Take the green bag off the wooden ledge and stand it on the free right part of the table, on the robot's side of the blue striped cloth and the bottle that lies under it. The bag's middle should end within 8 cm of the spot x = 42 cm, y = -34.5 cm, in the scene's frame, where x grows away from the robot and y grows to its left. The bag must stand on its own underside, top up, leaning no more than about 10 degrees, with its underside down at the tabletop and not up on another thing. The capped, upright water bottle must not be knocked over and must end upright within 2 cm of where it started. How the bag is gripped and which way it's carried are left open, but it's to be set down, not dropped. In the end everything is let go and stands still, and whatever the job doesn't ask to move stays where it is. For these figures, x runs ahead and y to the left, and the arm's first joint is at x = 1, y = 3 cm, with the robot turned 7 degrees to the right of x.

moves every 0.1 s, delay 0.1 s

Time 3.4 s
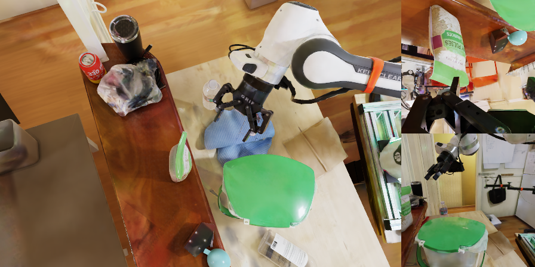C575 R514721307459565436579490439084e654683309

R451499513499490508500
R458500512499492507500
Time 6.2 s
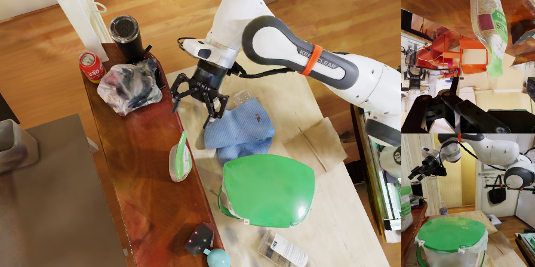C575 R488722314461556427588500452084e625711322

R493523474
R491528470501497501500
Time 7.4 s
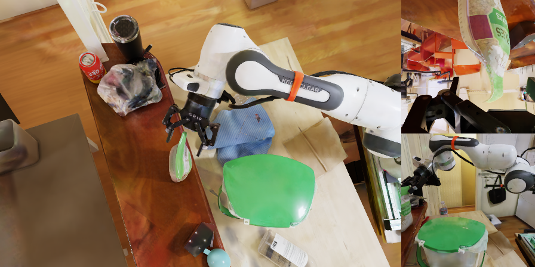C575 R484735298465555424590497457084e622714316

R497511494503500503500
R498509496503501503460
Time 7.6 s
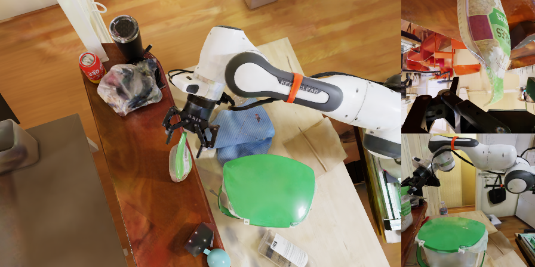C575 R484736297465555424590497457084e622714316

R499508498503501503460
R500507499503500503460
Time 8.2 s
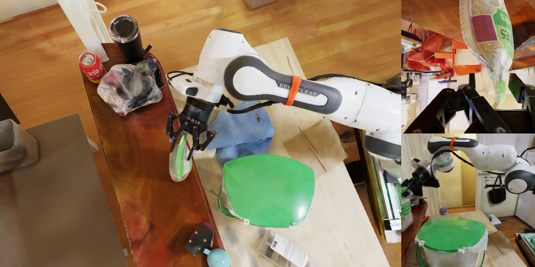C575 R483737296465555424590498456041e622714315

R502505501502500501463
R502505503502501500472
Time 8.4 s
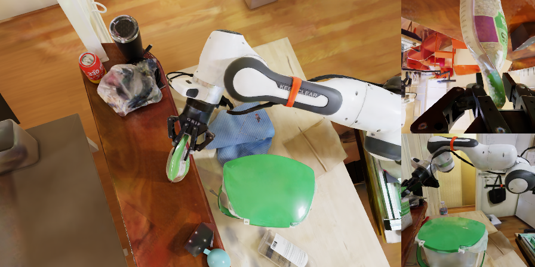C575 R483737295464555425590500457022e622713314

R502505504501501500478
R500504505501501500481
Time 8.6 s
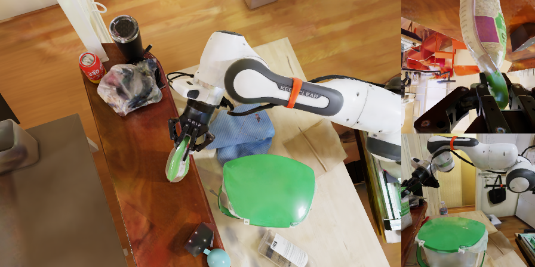C575 R483737295464555425590500457019e622712314

R500504505501501499481
R500504505501501499481
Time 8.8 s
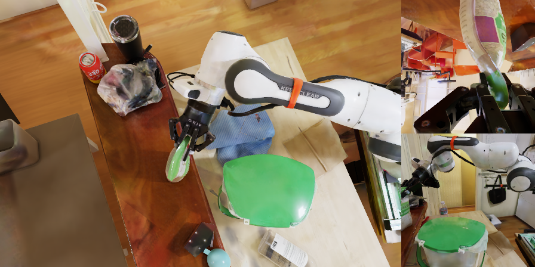C575 R483737295464555425590500457019e623712313

R500504504
R499504504
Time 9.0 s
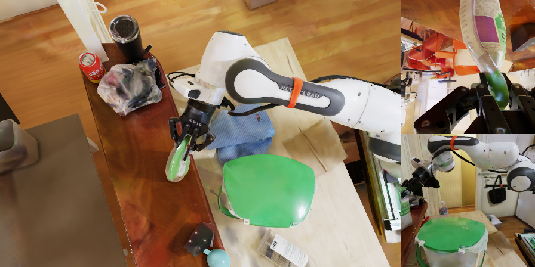C575 R483737295464555425590500456019e623711313

R499504503
R499504503
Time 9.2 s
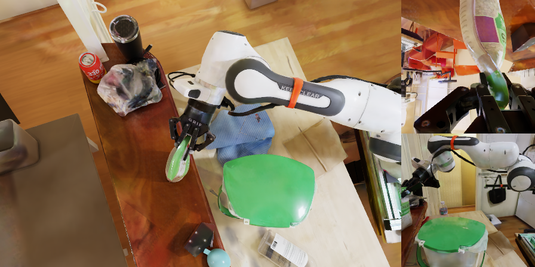C575 R483737295463555425590500456019e623711313

R499504503
R499504503
R499504503
R499504503
R499504503
R499504503
R499504503
R499504503
R501492507
R503479511500500500490
R511465524500502500490
R518450535499504500490
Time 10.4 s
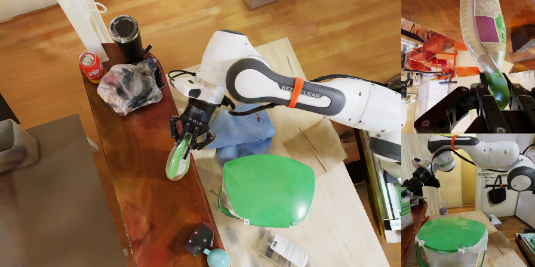C575 R484737297463557426590501456019e624711314

R527448537497506500490
R536450533495507500490
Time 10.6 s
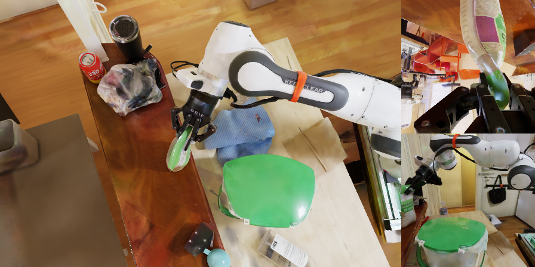C575 R485734304461558429588503453019e625709315

R542458527494508499490
R535466514494506500490
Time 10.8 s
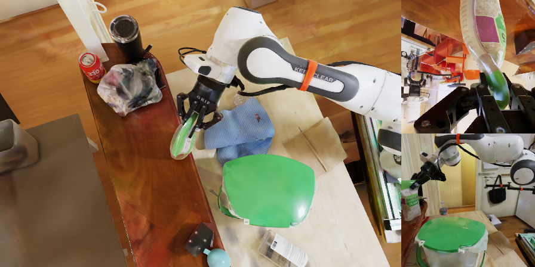C575 R489730311458559431586502450019e629704316

R534475511495507501490
R535482511495508502490
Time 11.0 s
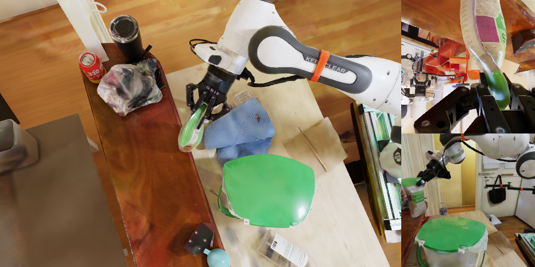C575 R494728316456559432584501446019e634698315

R538486515496509503490
R532483511496507503490
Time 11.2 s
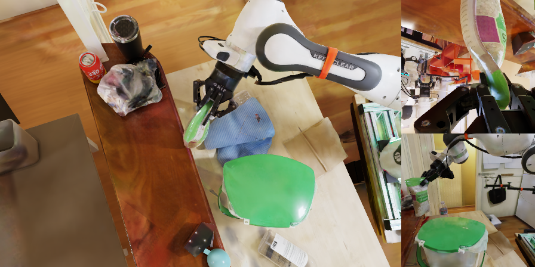C575 R498729319454559434582500443019e639693314

R535481513495507503490
R535480515495508504490
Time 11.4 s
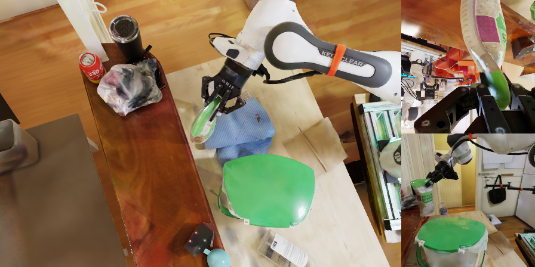C575 R503731322452560436580500440019e644689314

R537481519496510504490
R530478514496508504490
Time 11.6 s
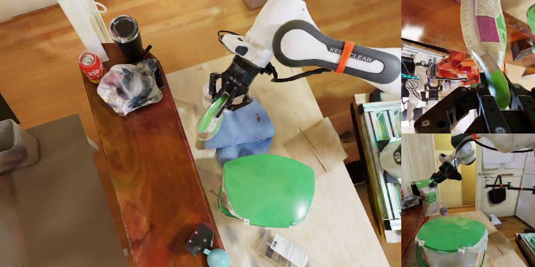C575 R508732325449560438577500437019e650686314

R532477515496508504490
R532476518495509505490
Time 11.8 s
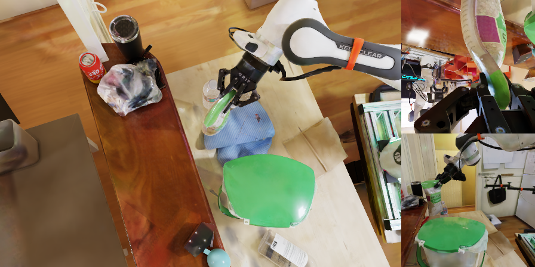C575 R513733328447560440575500433019e655683314

R534478523496510505490
R527476518496508505490
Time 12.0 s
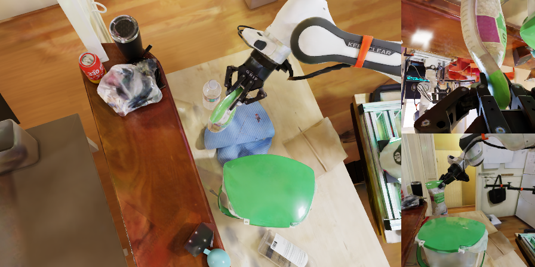C575 R518735332444560443572500430019e661681315

R528475519496509505490
R528474521496510505490
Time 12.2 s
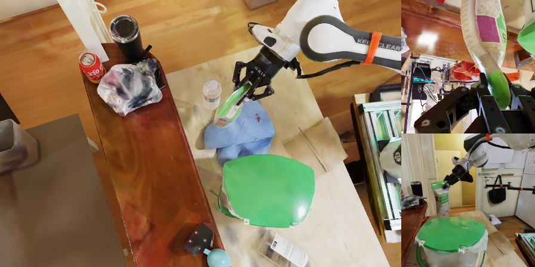C575 R524736336442560445568500427019e667678316

R531475525496511505490
R525473520496509505490
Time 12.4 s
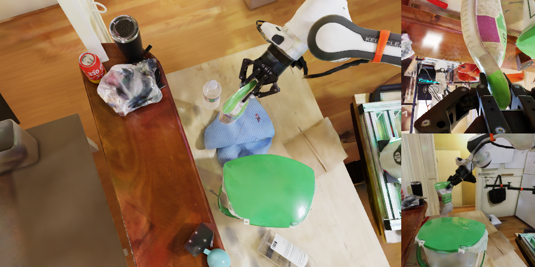C575 R527737338440560448566501425019e671677317

R526473522495509505490
R527473525495510506490
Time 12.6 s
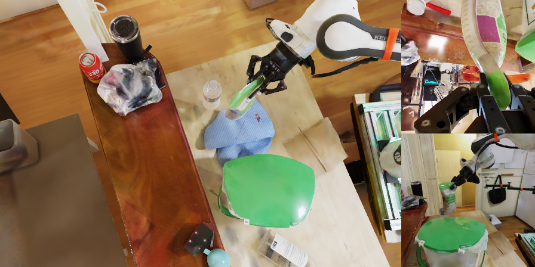C575 R534739342438560450563501422019e678676318

R529475531496512505490
R523473527496510505490
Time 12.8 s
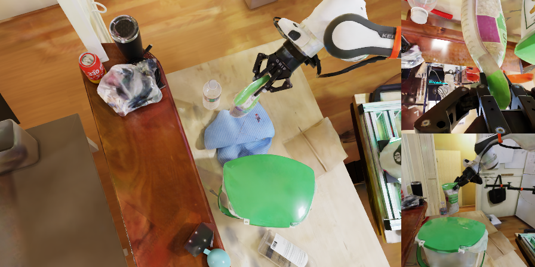C575 R537740344436560452560501420019e681676319

R525473529496511505490
R526474531495512505490
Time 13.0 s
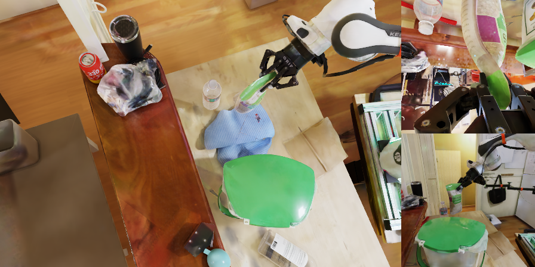C575 R542741348434560455557501418019e686675320

R529477535496513505490
R523474529495511505490
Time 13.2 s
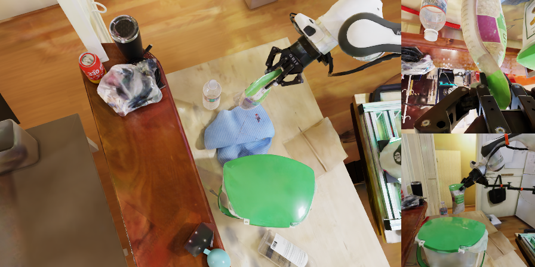C575 R547743352432560459553502415019e692675321

R523475530495511505490
R524476532495512505490
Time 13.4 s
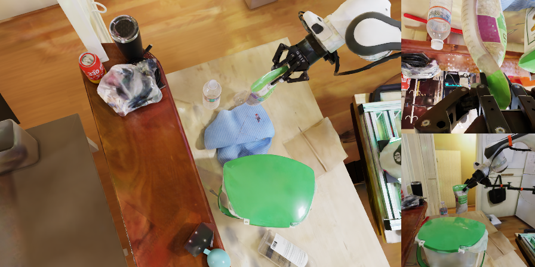C575 R551745354430560461550502414019e695675321

R527479537496514505490
R521477532496512505490
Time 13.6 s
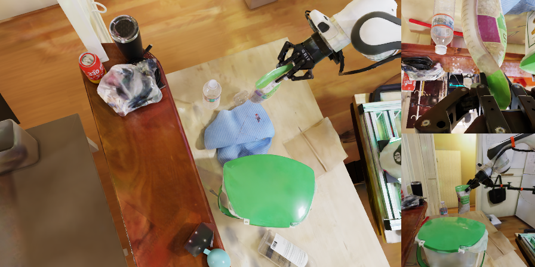C575 R555746358429560464547502412019e699676322

R522479532496512505490
R522482534496513506490
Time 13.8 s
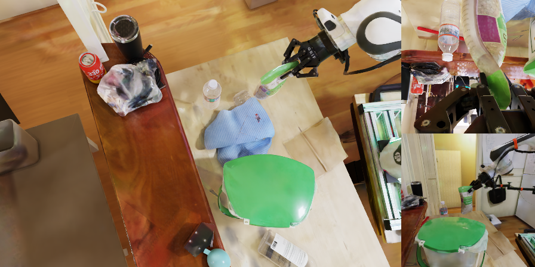C575 R559749361427560467543502410019e702676322

R524486538496514506490
R519483534496512506490
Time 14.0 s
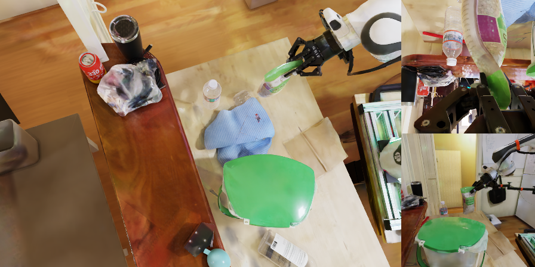C575 R563751364426560470539502408019e705676322

R517488533496511506490
R515492533497512507490
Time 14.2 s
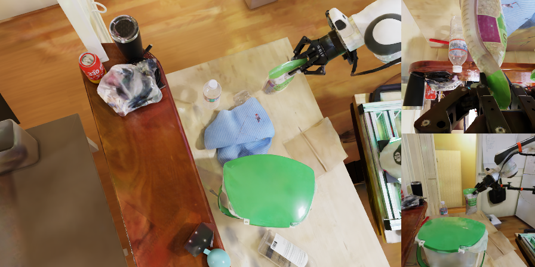C575 R567754367425561473535501406019e708677322

R515499535497513507490
R509493531497512507490
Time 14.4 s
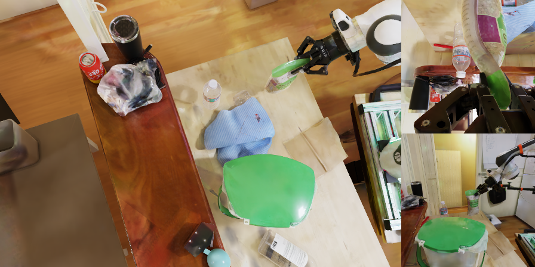C575 R571758369424561476531501405019e710677322

R507495530497509507490
R504494529497507508490
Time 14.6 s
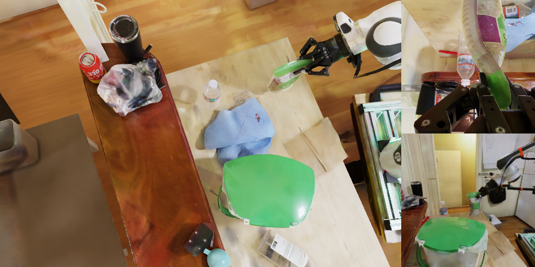C575 R574763371424561479528501404019e710678322

R501493529497506508490
R497493528497506508490
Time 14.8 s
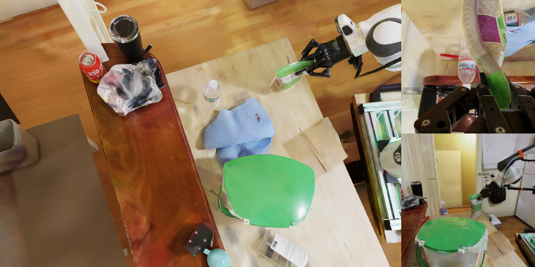C575 R577767372424561479527501404019e711678323

R493491527497506507490
R489490526498506506490
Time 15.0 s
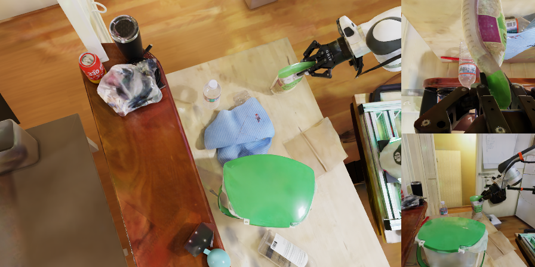C575 R579771373423560479527501404019e711678324

R487486526498505506490
R486484527498505506490
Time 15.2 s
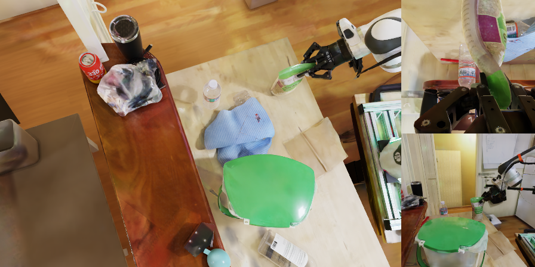C575 R580774373423560479527501404019e710678325

R486481527498506506490
R485480527498506506490
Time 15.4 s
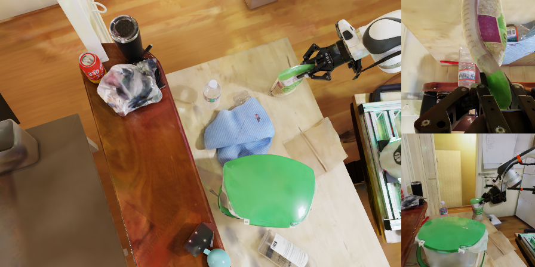C575 R580775373423560479527501404019e709678325

R486482526498505506490
R486485525499505505490
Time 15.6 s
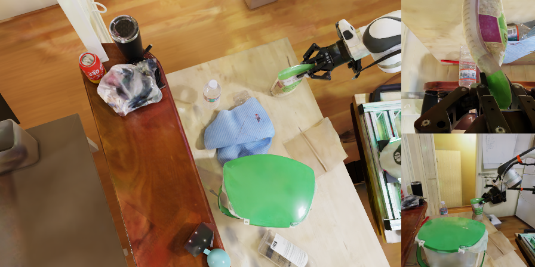C575 R580775373422559479527501404019e709678325

R486488525499505505490
R487488525499505504490
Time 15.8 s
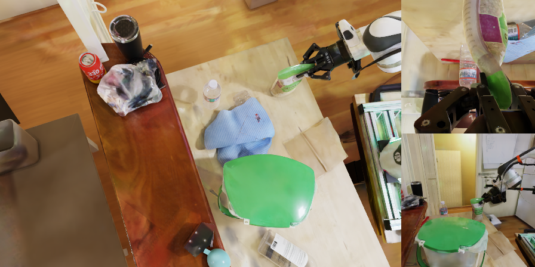C575 R579775373421558479527501404019e709678326

R487488525499505503490
R488488525499505503490
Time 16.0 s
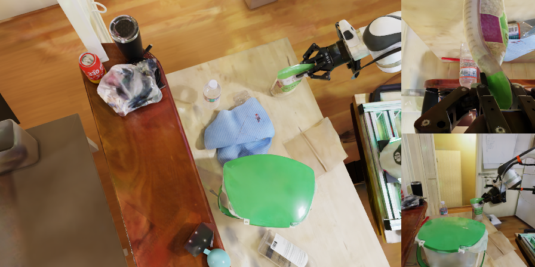C575 R579775373421557479526501404018e709678326

R488488525499505503490
R488488525499505503490
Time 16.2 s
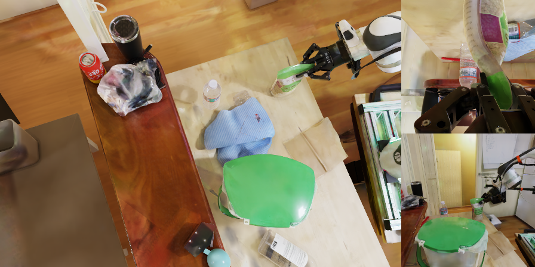C575 R579775373421557479526501404018e709678326

R488488525499505502490
R488488525499505502490
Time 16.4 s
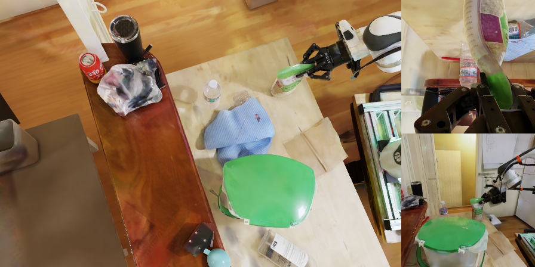C575 R579775373421557479526501404018e709678326

R488489525499505502490
R488491525501505503490
R488492525504505504490
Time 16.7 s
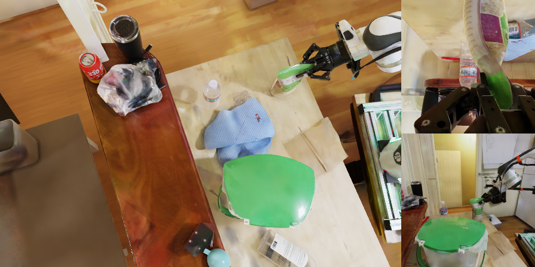C575 R579775373421557479527501404018e709678326

R488495525506505504490
R489497526508505504490
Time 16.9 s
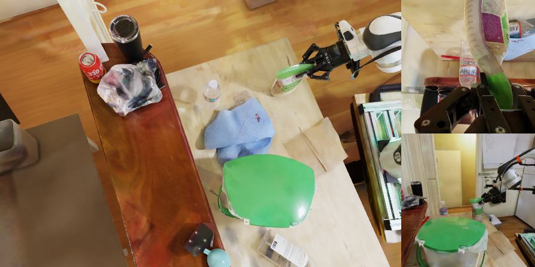C575 R578775373420556479527504404018e709678327

R500500500500500500490
R500500500500500500490
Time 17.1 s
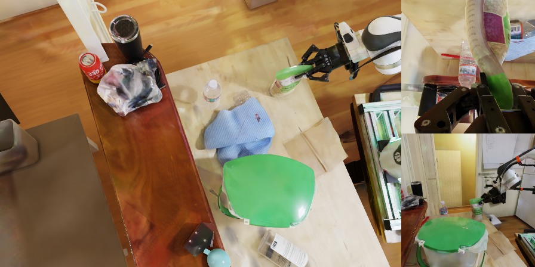C575 R578776372419556480528506404018e709678327

R500498502
R499496506498502500490
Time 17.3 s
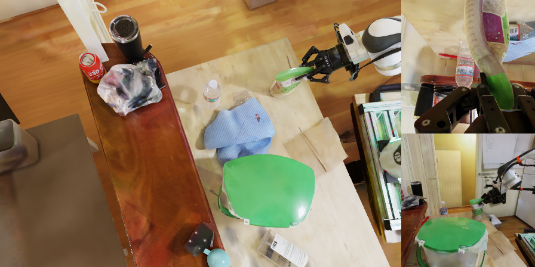C575 R579776371420556479530507405018e710678327

R497495507497503500490
R497495508497503499490
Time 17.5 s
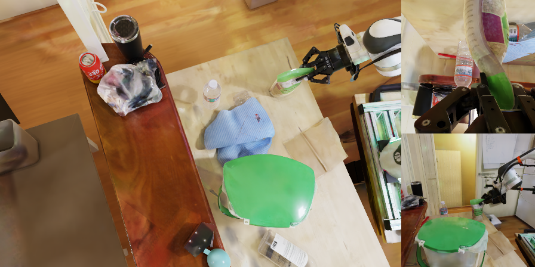C575 R579776371420556479530508405018e710679327

R496495509497503499490
R496494509497503499537
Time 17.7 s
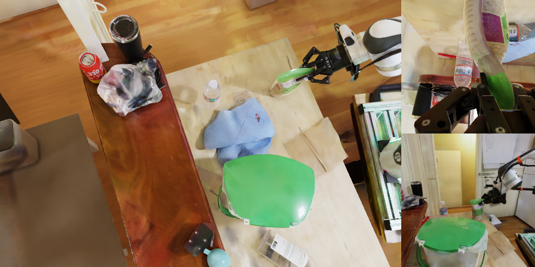C575 R579776371420556479531509405018e711679327

R496494509496504500537
R496494509496504500536
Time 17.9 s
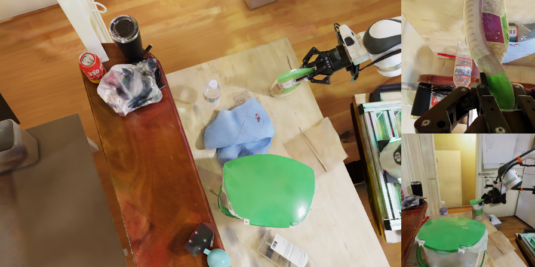C575 R579776370420556479531509405022e711679327

R495492512496505500528
R494491514497505500520
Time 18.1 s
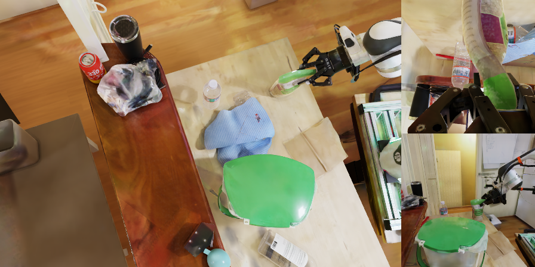C575 R580777369420556478532508405043e711679327

R494491514497505500512
R494491515497505500500
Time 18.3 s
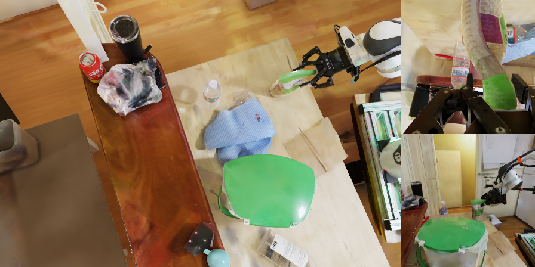C575 R580777369420556478532508405053e711679327

R494491515497505500500
R494491515497505500500
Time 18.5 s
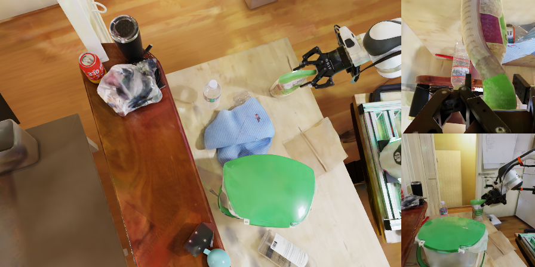C575 R580777369420556478532508405055e711679327

R494491515497505500500
R494491515497505500500
R494491515497505500500
R494491515497505500500
R494491515497505500500
R503469518497505500529
R513447520497505500529
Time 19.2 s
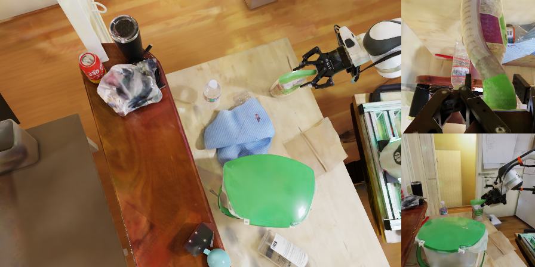C575 R580777369421557478532508406056e712679327

R521424523496506501527
R516428523495506504519
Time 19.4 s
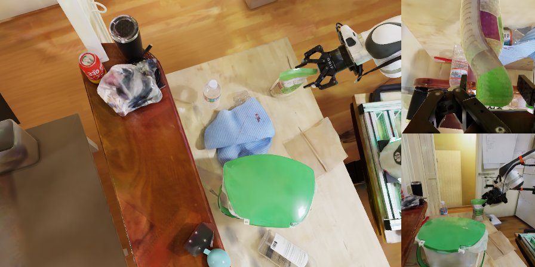C575 R582774369423560478533508406070e714679325

R521420523495506505510
R516441519494506504500
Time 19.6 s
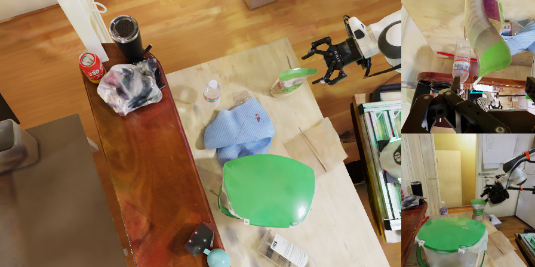C575 R585765371422559479533509406083e721681321

R510456516494506503500
R504470514494505502500
